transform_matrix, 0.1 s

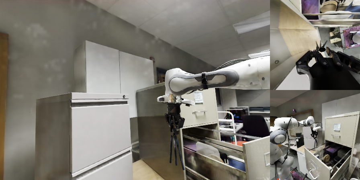R 483 -138 450, 14 -11 -98, -93 32 -17, 35. Camera 70 536 620, 73 -68 10, -68 -73 -5
matrix: -0.337 -0.931 0.136 0.483 -0.939 0.324 -0.112 -0.138 0.061 -0.166 -0.984 0.450; gripper: 0.035

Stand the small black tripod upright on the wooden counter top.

matrix: -0.333 -0.933 0.132 0.530 -0.942 0.326 -0.074 -0.118 0.026 -0.149 -0.988 0.378; gripper: 0.000
